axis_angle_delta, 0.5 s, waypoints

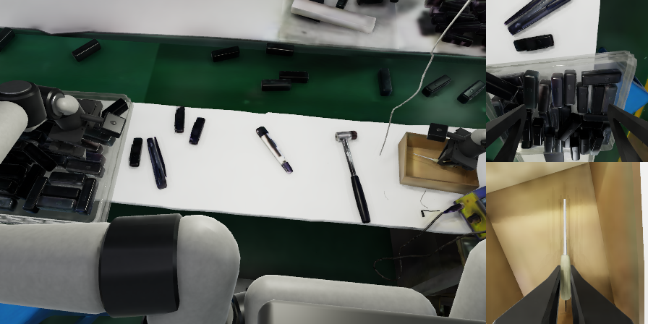R 483 -416 37, 6 19 -98, 95 -32 0, 10. L 359 499 200, 0 5 -100, -100 4 0, 89. Camera 5 99 878, 44 5 -90, 10 -99 0

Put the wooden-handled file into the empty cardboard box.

right position: 0.1 -0.2 -1.3; rotation: -0.31 -0.79 -0.53 0.9; gripper: 0.0
left position: 0.0 0.0 0.0
